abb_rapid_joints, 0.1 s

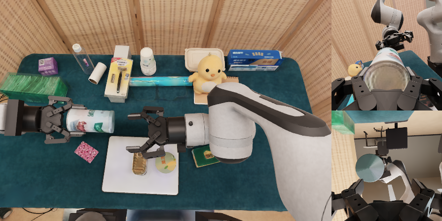R joints 42 -13 -22 -158 97 106 -9, 304 100 307, -9 99 -7, -99 -9 5, 85. L joints 22 -2 19 -146 -55 75 123, 334 248 294, 7 -99 -11, -96 -4 -28, 63. Camera 157 -3 856, 37 1 -93, 6 -100 1
T_ROB_R: MoveAbsJ [42.4,-13.5,-22.5,-158.3,97.4,106.1,-9.1], vmax, fine, tool0;
T_ROB_R: g_MoveTo 84.7;
T_ROB_L: MoveAbsJ [21.9,-1.8,18.8,-146.2,-55.2,75.3,122.5], vmax, fine, tool0;
T_ROB_L: g_MoveTo 63.0;

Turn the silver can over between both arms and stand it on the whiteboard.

T_ROB_R: MoveAbsJ [42.2,-7.5,-24.0,-155.2,100.4,102.0,-13.8], vmax, fine, tool0;
T_ROB_R: g_MoveTo 85.0;
T_ROB_L: MoveAbsJ [22.5,-0.7,19.5,-146.9,-56.1,72.0,122.4], vmax, fine, tool0;
T_ROB_L: g_MoveTo 22.9;
